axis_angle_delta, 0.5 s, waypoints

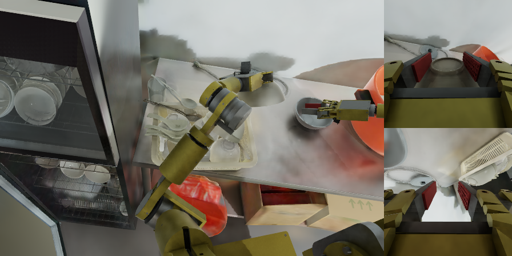R 560 -178 175, 54 67 -52, -63 73 29, 43. L 612 57 322, 57 -68 -46, -48 -73 48, 60. Camera 38 465 939, 53 -20 -82, -20 -97 10

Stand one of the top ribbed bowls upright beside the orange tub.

right position: -1.0 2.8 5.0; rotation: 0.90 0.43 -0.06 21.7; gripper: 4.5
left position: 0.2 -1.6 -3.0; rotation: -0.50 0.77 0.39 51.1; gripper: 2.0
